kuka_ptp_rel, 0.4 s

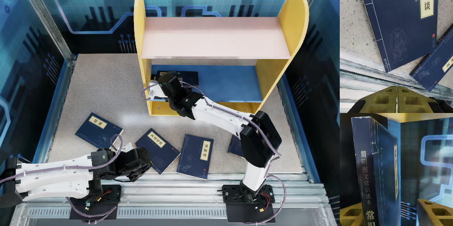R joints 47 103 79 -10 36 -65, 414 -3 212, 89 10 -45, 46 -1 89, 38. L joints -74 53 33 -40 -9 -107, 89 91 95, 29 -43 -86, 50 -70 51, 0. Camera -167 -3 945, 50 1 -86, 0 -100 -1

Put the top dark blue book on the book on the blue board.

R: PTP_REL {A1 3.50, A2 -3.39, A3 -4.81, A4 -3.34, A5 1.91, A6 5.00}
R: GRIP(37.8)
L: PTP_REL {A1 0.00, A2 0.00, A3 0.00, A4 -0.07, A5 0.00, A6 0.00}
L: GRIP(0.4)
